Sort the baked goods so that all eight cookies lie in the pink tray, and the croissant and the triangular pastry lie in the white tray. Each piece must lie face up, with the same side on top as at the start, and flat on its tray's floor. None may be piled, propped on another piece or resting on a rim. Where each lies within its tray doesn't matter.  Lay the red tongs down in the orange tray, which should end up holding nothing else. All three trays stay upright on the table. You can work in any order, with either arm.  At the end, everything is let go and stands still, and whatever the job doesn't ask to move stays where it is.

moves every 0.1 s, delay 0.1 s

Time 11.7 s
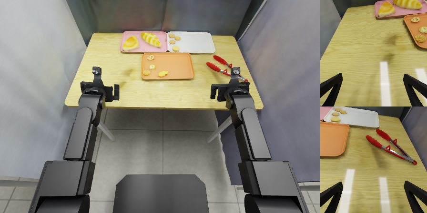C560 R573623356509551586599486498099e580603237 L438625354491552585599514502099e433604236

B520498501
B520498502
B520498502
B520498501
B521498501
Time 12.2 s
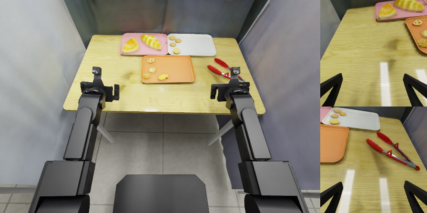C560 R575627353510551586599486497099e580607235 L440629353492552585599514501099e433608235

B521498501
B521498501
B521498501
B521498501
B521498501
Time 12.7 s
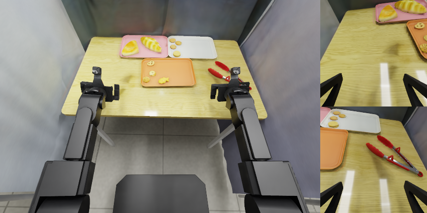C560 R575625355510551586599486497099e580605236 L440627355492552585599514501099e433606237

B520498501
B520498501
B520498502
B520498502
B521498501
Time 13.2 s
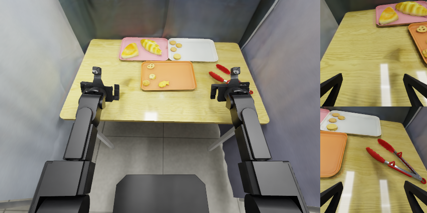C560 R574630354509551586599486498099e581610236 L440632352491552585599514502099e434610235

B521498501
B521498501
B521498501
B521498501
B520498501
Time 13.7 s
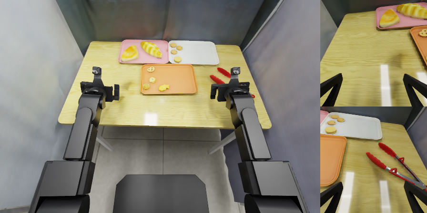C560 R575627355509551586599486498099e581607236 L440629353491552585599514502099e434608235

B520498501
B520498501
B520498501
B521498501
B521498501
